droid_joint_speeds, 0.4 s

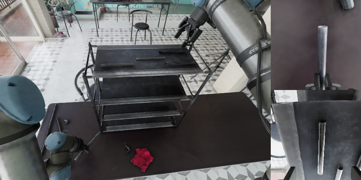R joints -86 -114 -51 -102 116 95, 660 -318 610, 0 42 -91, -100 0 0, 87. L joints -81 -128 -148 17 77 -132, 388 215 59, 20 -17 -96, 65 76 0, 11. Camera 74 -4 945, 65 -13 -75, -13 -99 6

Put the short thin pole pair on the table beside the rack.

[0.00, 0.00, 0.00, 0.00, 0.00, 0.00, 0.00, 0.01, 0.00, -0.05, 0.04, 0.00, 0.01, 1.00]
